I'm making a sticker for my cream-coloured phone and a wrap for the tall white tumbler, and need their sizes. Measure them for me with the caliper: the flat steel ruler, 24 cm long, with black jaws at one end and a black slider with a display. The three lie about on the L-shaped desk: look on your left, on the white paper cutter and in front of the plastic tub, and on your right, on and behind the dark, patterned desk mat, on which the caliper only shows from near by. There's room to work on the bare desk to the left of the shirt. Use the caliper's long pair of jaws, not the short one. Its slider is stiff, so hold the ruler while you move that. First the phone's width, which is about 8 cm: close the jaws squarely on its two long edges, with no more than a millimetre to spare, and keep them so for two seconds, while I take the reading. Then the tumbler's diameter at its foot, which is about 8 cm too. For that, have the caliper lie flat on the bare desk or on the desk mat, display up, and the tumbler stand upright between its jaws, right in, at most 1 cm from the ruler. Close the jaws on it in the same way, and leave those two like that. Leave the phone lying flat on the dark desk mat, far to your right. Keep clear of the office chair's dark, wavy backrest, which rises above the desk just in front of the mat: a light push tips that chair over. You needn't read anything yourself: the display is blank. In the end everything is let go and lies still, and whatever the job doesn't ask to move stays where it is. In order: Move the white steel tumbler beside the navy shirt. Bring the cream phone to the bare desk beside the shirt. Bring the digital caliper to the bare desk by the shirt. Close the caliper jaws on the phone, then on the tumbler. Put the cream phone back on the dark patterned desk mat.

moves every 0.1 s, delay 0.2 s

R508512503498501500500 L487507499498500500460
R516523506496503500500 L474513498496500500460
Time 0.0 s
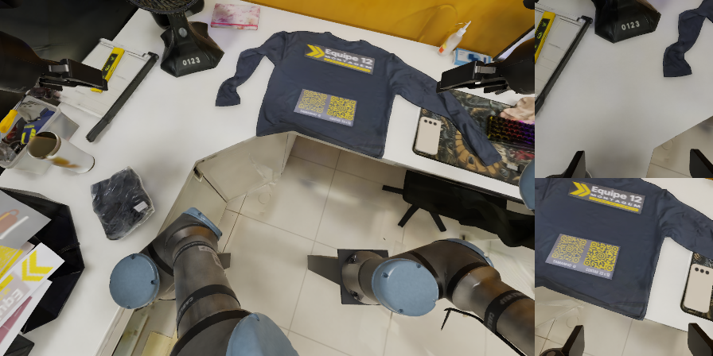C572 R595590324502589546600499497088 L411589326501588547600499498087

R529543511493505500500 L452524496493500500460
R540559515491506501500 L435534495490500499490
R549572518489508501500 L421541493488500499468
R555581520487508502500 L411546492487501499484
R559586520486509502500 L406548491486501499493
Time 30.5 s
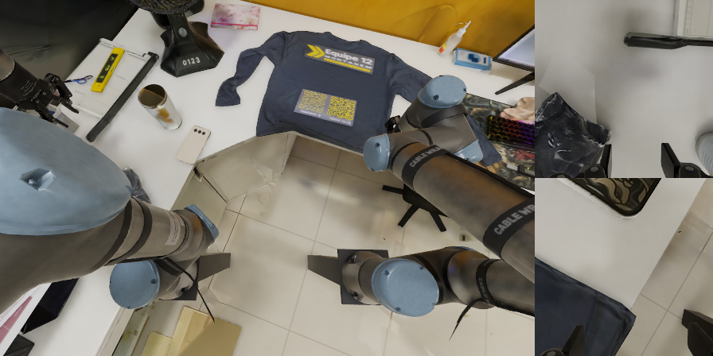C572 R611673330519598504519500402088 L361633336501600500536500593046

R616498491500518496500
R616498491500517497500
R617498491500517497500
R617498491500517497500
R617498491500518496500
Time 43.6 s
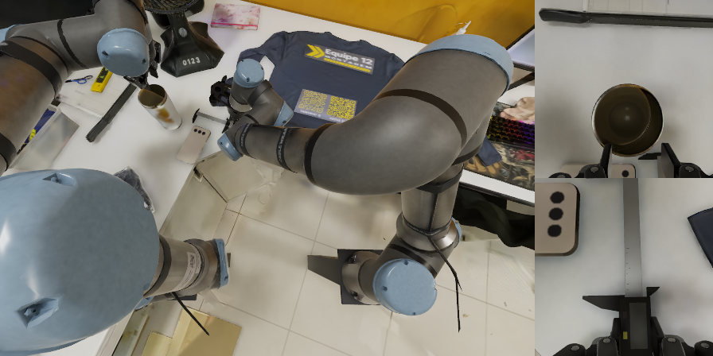C572 R466688366471595511536500593028 L412634369471595511536500593046

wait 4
R501500500500500500514 L513504500
R501500500500500500512 L526508499
R501499500500500500512 L548517497
R500499500500500500512 L565524496
R504489499500500502511 L577535495
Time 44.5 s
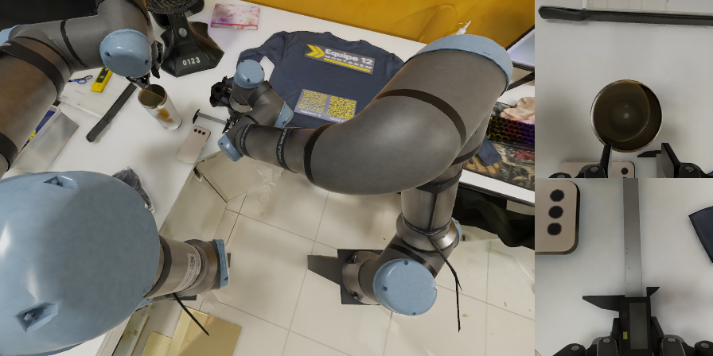C572 R466689366471595511536500593028 L414635369471595511536500593046

R506477498501500505500 L584544494
R515471495506500517500 L586553494
R523467493511500529500 L586559494
R532475489515500539500 L584564494
R539482486517500545500 L583568494
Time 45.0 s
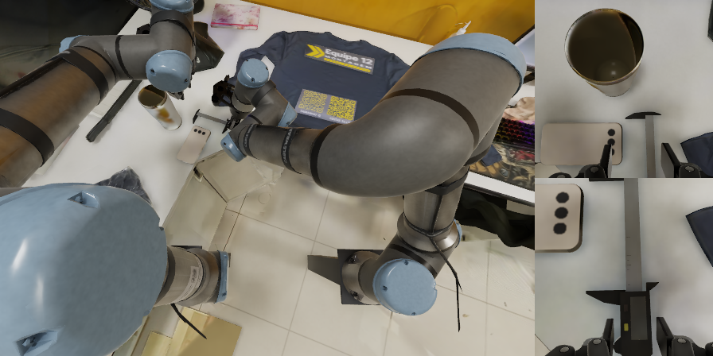C572 R468685365464593513536500593040 L439647367471595511536500593046

R536496486517500543500 L577572494
R532510487515500539500 L571575494
R523512489511500528500 L553571495
R515510492507500518500 L536568496
R509505495504500510500 L521550498
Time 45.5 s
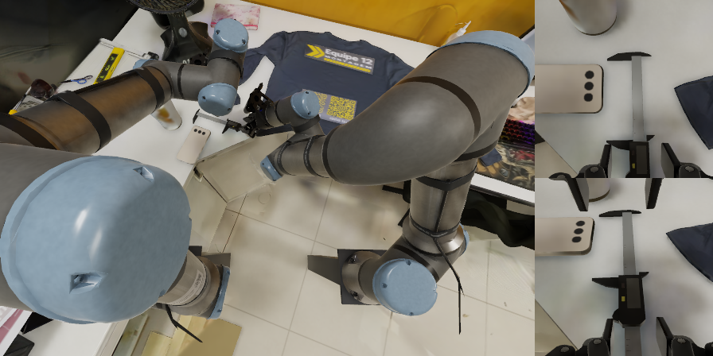C572 R477683362430566527536501593040 L462668365471595511536500593046

R505502497502500505500 L511534499
R502501499 L505519499
L503510500
L501505500
L501503500
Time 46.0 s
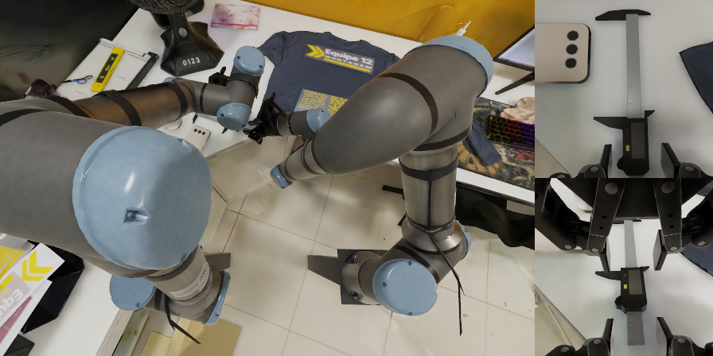C572 R480685360425559529536500593040 L467679365471595511536500593046

hold
hold
hold
hold
hold
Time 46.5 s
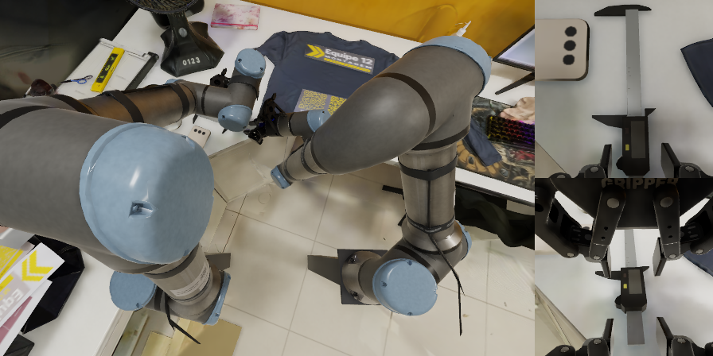C572 R480685360425559529536501593040 L468680365471595511536500593046

hold
R500498501
R500498501
L500498501
hold
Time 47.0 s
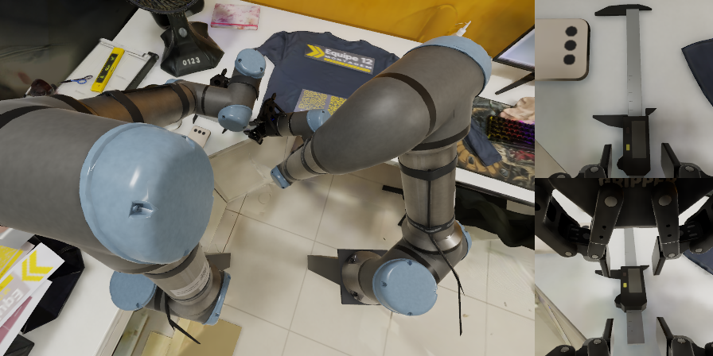C572 R480685360425559529536501593040 L467681364471595510536501593046

hold
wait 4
R499502500 L497512501
R498503500 L493523503
R497505501 L494528503
R496507501 L494530501
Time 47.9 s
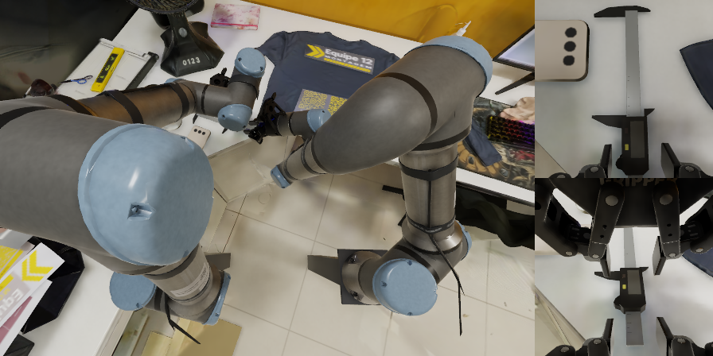C572 R480685360425559529536500593040 L467680365471595511536500593046

R496509501 L496523500
R496509501 L498516499
R497507501 L499510499
R497506500 L499507499
R498504500 L500504499
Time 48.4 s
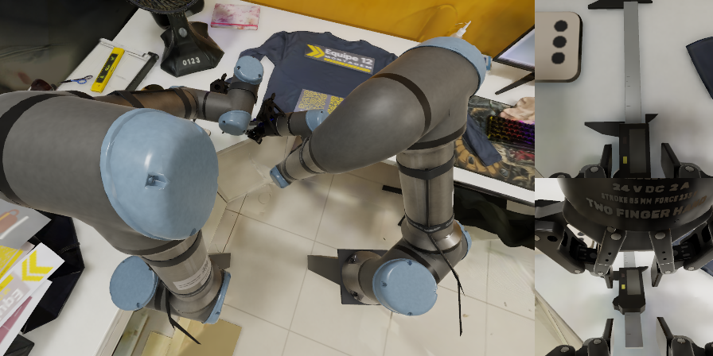C572 R479686361425559529536500593040 L466687366471595511536500593046

R499503499 L500502499
R499503499
R499502499
R499502499
hold
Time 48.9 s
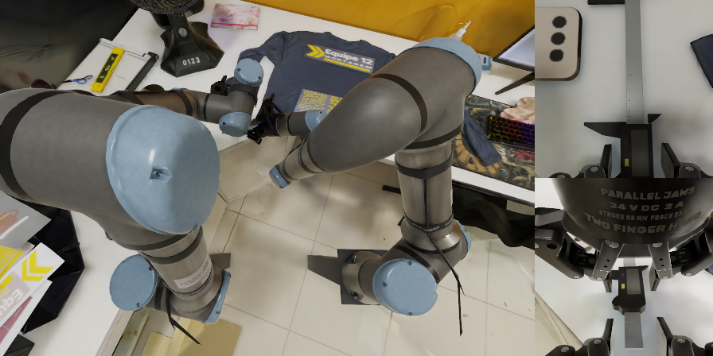C572 R479687361425559529536500593040 L466689366471595511536500593046

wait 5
R500501500
R500502500
R500502500
R500503500
R500503500
R500503500
